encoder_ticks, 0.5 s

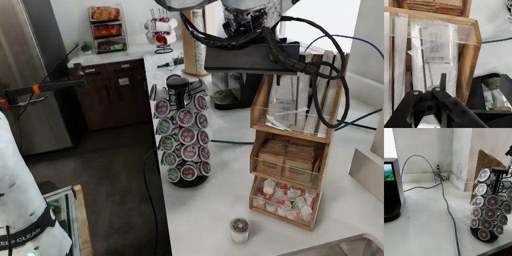R joints 12 -14 -34 -126 30 128 -80, 546 -135 386, 43 37 -82, -65 76 0, 69. Camera 200 -547 572, 34 80 -48, 89 -44 -9
2179,1884,1664,616,2386,3503,1143,69

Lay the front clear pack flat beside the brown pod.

2199,2007,1593,722,2543,3434,982,74
